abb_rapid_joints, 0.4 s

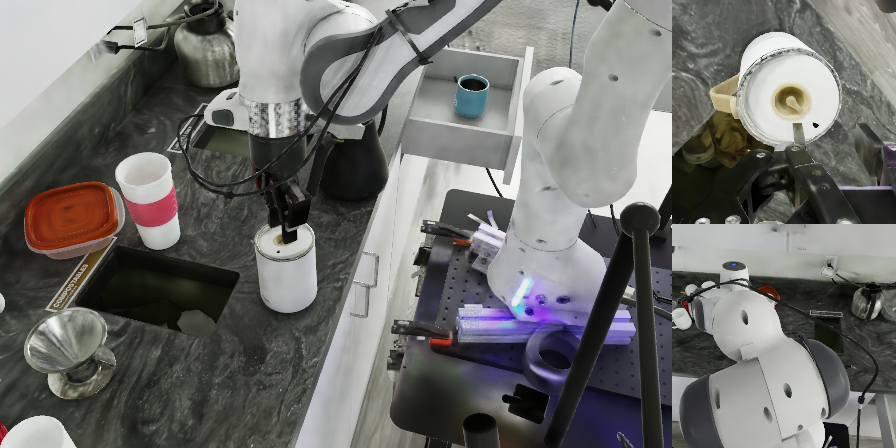R joints 20 -18 5 -144 13 127 -30, 380 213 177, -4 14 -99, -73 68 13, 42. Camera 121 816 830, 20 -68 -70, -96 -28 0
MoveAbsJ [20.4,-18.0,4.8,-143.6,12.6,126.6,-30.1], vmax, fine, tool0;
g_MoveTo 42.2;

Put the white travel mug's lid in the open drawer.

MoveAbsJ [20.4,-17.3,4.8,-144.2,12.6,127.4,-30.3], vmax, fine, tool0;
g_MoveTo 41.8;
